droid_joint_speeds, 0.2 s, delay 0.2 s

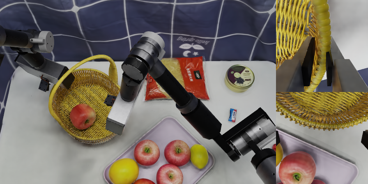R joints 154 -105 -128 -81 40 125 -8, 405 27 142, 10 13 -99, 93 -37 5, 81. L joints 152 -115 87 81 -21 25 -161, 555 246 71, 17 -8 -98, 42 91 0, 9. Camera 74 -16 883, 48 0 -88, 0 -100 0

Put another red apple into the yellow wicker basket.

[-0.19, 0.11, -0.09, -0.35, 0.18, 0.33, -0.37, 0.00, 0.00, 0.00, 0.00, 0.00, 0.00, 0.00, 0.00, 0.96]
